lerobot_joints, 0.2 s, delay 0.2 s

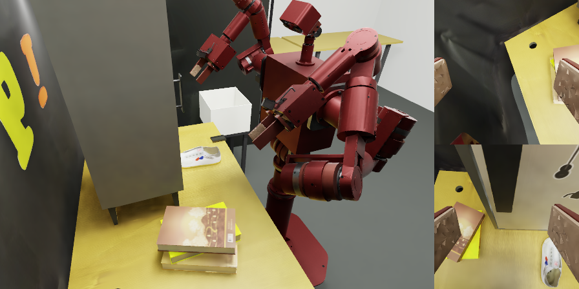R joints 64 99 -17 -73 116 78 74, 389 -66 576, 69 1 -73, 3 -100 2, 63. L joints -21 68 -56 -117 -80 139 -47, 386 379 590, 76 0 -65, -33 -86 -38, 74. Camera 641 813 912, -29 -77 -56, -94 35 0
{"right_j1.pos": 64.3, "right_j2.pos": 99.4, "right_j3.pos": -16.6, "right_j4.pos": -73.4, "right_j5.pos": 116.3, "right_j6.pos": 77.5, "right_j7.pos": 74.4, "right_grip.pos": 85, "left_j1.pos": -20.9, "left_j2.pos": 68.0, "left_j3.pos": -55.8, "left_j4.pos": -117.2, "left_j5.pos": -80.2, "left_j6.pos": 139.1, "left_j7.pos": -46.9, "left_grip.pos": 100}

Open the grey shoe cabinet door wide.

{"right_j1.pos": 63.8, "right_j2.pos": 100.6, "right_j3.pos": -16.9, "right_j4.pos": -71.2, "right_j5.pos": 116.4, "right_j6.pos": 78.0, "right_j7.pos": 75.2, "right_grip.pos": 83, "left_j1.pos": -20.9, "left_j2.pos": 68.0, "left_j3.pos": -55.8, "left_j4.pos": -117.2, "left_j5.pos": -80.2, "left_j6.pos": 139.1, "left_j7.pos": -46.9, "left_grip.pos": 100}
